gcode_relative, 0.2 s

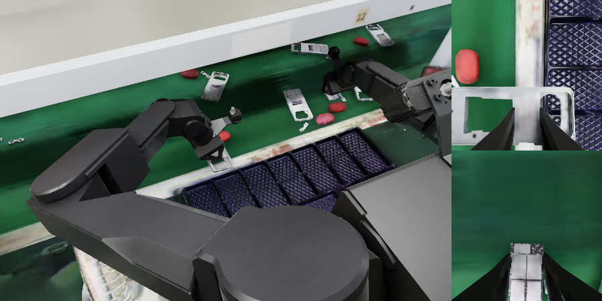R 614 -371 19, 54 -2 -84, -3 -100 0, 37. L 458 98 77, 2 -37 -93, -100 -1 -2, 27. Camera -59 288 747, 59 -25 -77, -39 -92 0

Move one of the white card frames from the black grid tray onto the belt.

T1 G91 G1 X0.0 Y0.0 Z0.0 A0.0 B0.0 C0.0 S33.2
T2 G91 G1 X15.4 Y15.7 Z-0.9 A-0.9 B-0.1 C1.5 S21.3
